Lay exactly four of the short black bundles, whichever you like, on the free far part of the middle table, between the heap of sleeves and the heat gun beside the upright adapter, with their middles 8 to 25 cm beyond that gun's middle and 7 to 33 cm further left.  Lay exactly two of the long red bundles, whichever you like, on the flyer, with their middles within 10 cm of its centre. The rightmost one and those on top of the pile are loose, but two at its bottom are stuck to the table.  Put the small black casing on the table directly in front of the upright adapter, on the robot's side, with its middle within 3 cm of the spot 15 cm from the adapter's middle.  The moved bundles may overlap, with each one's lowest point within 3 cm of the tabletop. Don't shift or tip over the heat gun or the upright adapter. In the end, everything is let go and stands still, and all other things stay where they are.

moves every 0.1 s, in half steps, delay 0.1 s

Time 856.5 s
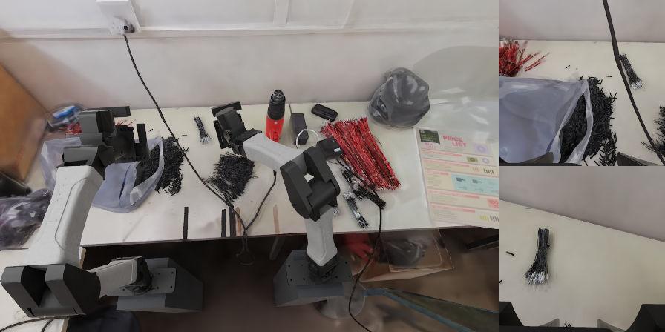C560 R484698391476563574594497533045 L416667357496570571600499507074

R547472453498494504500
R547474453496492502500
R549476451496492502500
R551480451496494502500
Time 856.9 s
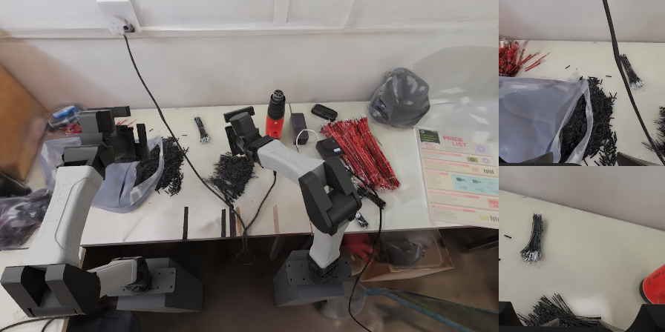C560 R494695382476565572594498534045 L416667357496570571600499507074

R551482451496494502500
R551484453496496502500
R553484453496496502500
R555486454496498502500
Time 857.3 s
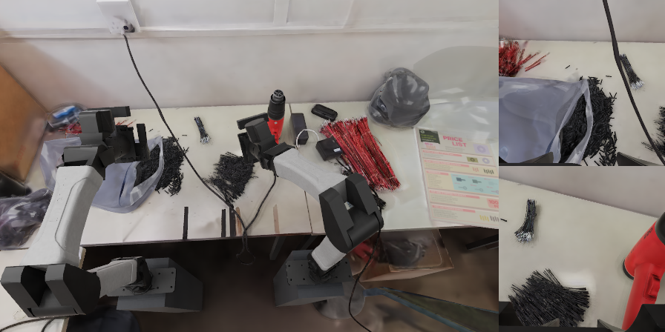C560 R505694373476568570594498534045 L416667357496570571600499507074

R555486456496500502500
R555486458496500502500
R557488460496502502500
R559490462496504502500
